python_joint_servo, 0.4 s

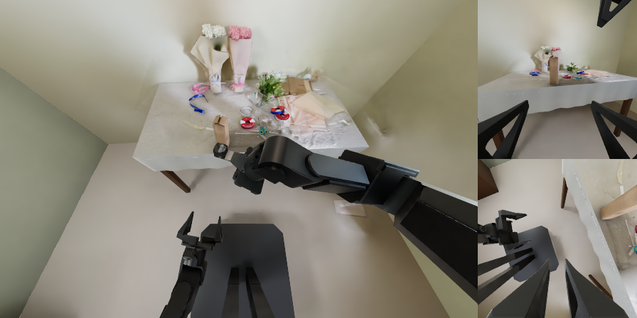R joints -41 22 73 -128 -42 -18 87, 369 25 264, 14 41 -90, 95 -32 0, 23. L joints -41 -3 -8 92 -4 2 48, 279 145 104, 98 -16 14, -16 -99 -1, 99. Torso joints 20. Base. Camera 218 25 630, 50 0 -86, 0 -100 0
right.servo_j([-0.712, 0.389, 1.278, -2.233, -0.736, -0.311, 1.510])
right.gripper.move(0.023)
left.servo_j([-0.724, -0.044, -0.144, 1.599, -0.065, 0.028, 0.830])
left.gripper.move(0.099)
torso.move(0.020)
base.move(0.000, 0.000, 0.000)

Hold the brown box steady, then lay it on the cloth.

right.gripper.move(0.024)
base.move(0.019, 0.002, -0.004)
